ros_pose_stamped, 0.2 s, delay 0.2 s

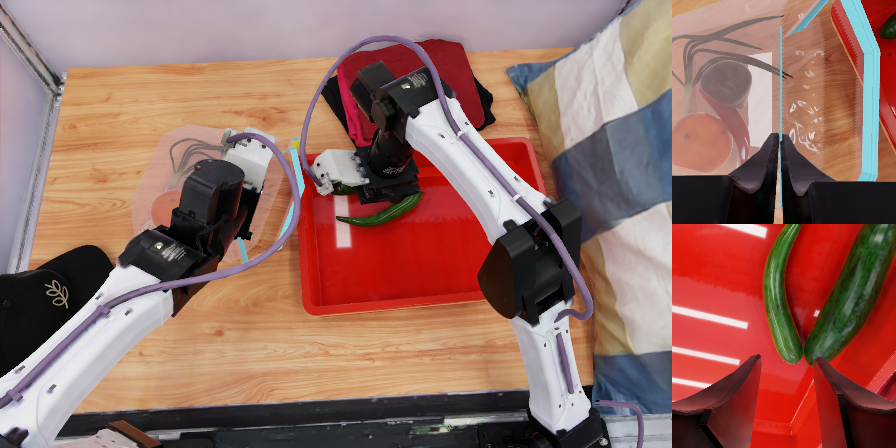R 407 -94 103, -5 19 -98, 96 29 0, 38. L 368 147 166, 79 -15 -59, -34 -92 -21, 1. Camera 11 17 866, 40 -2 -92, -5 -100 0
right_pose: {position: {x: 0.4071, y: -0.0944, z: 0.1033}, orientation: {x: -0.594, y: -0.798, z: -0.062, w: 0.079}}
right_gripper: {position: 0.0383}
left_pose: {position: {x: 0.3679, y: 0.1471, z: 0.1660}, orientation: {x: -0.869, y: 0.204, z: -0.451, w: 0.016}}
left_gripper: {position: 0.0015}

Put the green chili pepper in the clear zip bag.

right_pose: {position: {x: 0.4030, y: -0.0944, z: 0.1044}, orientation: {x: -0.593, y: -0.799, z: -0.057, w: 0.084}}
right_gripper: {position: 0.0374}
left_pose: {position: {x: 0.3680, y: 0.1472, z: 0.1660}, orientation: {x: -0.869, y: 0.203, z: -0.451, w: 0.017}}
left_gripper: {position: 0.0000}
